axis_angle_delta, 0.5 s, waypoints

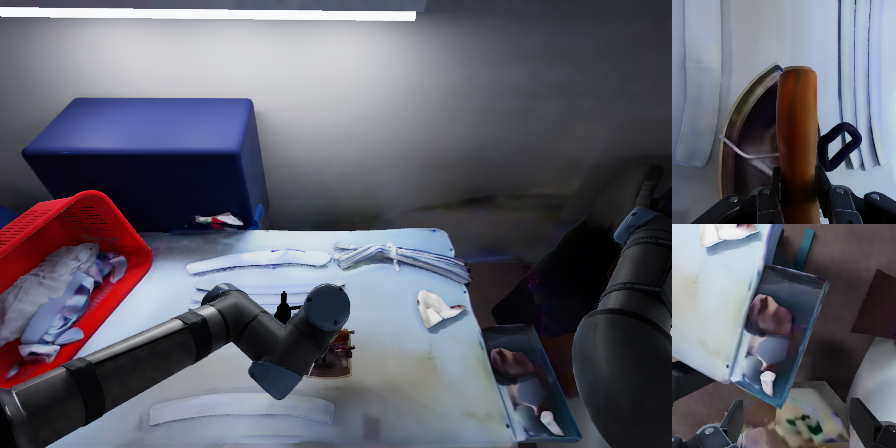R 285 -737 253, -4 29 -96, 32 -90 -29, 88. L 317 -46 193, 30 7 -95, 95 -1 30, 32. Camera -86 -64 998, 69 -3 -72, -3 -100 2

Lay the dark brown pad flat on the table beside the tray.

right position: 4.8 6.5 -17.3; rotation: -0.20 -0.20 0.96 41.4
left position: 0.0 0.0 0.0; rotation: 0.15 0.68 -0.72 0.4; gripper: 0.0
